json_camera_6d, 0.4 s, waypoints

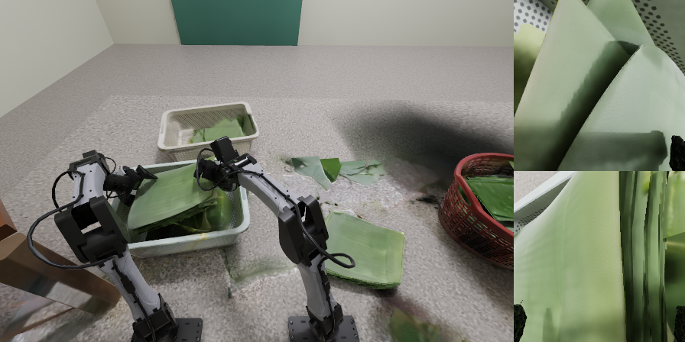R -180 26 819, -61 18 77, 77 39 51, 94. L -412 64 851, 45 19 87, 53 -85 -8, 94. Camera 820, -1 -69 -72
{"right": {"position": [-0.180, 0.026, 0.819], "rotation": [0.210, -0.903, 0.374, 0.767, 0.389, 0.510], "gripper": 0.094}, "left": {"position": [-0.412, 0.064, 0.851], "rotation": [-0.723, -0.497, 0.480, 0.526, -0.847, -0.084], "gripper": 0.094}}

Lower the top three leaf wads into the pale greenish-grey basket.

{"right": {"position": [-0.211, 0.048, 0.816], "rotation": [0.123, -0.930, 0.347, 0.752, 0.316, 0.579], "gripper": 0.094}, "left": {"position": [-0.365, 0.064, 0.853], "rotation": [-0.669, -0.597, 0.442, 0.552, -0.798, -0.241], "gripper": 0.094}}
